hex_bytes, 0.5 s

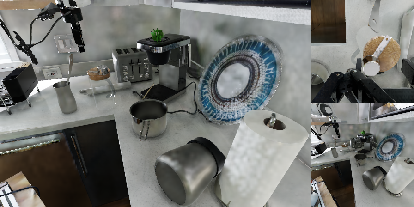R -332 192 808, 1 99 15, -30 -14 94, 65. Camera 536, -1 52 85, 100 2 0

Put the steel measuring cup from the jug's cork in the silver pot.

63985D9458C5826A55302
